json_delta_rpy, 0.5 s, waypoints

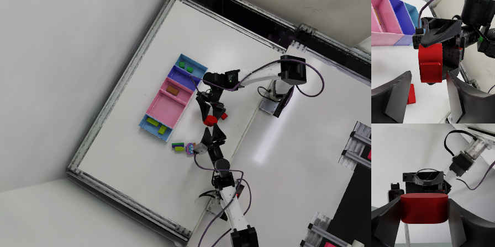R 254 15 207, -7 94 -34, -76 -28 -59, 63. L 229 51 222, 76 -65 -5, -41 -54 74, 52. Camera 276 203 1336, 6 -10 -99, -88 -48 0

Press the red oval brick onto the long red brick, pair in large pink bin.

{"right": {"position": {"x": 0.5, "y": 0.1, "z": -0.9}, "rotation": {"roll": -0.1, "pitch": 0.0, "yaw": -0.1}, "grip": 0.58}, "left": {"position": {"x": 6.9, "y": -12.2, "z": 1.0}, "rotation": {"roll": -1.6, "pitch": -0.4, "yaw": 0.5}}}
